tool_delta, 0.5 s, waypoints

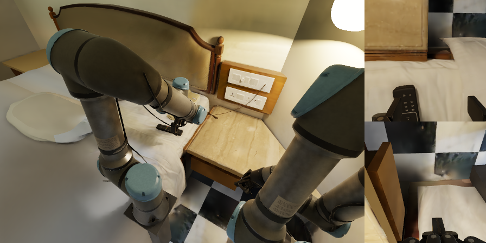R 271 816 431, -49 84 24, -48 -3 -88, 0. L -18 719 710, -3 100 1, -46 0 -89, 81. Camera 1044, 0 68 74, 100 0 0

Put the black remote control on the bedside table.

R500500500501500501500 L404458528500503488499
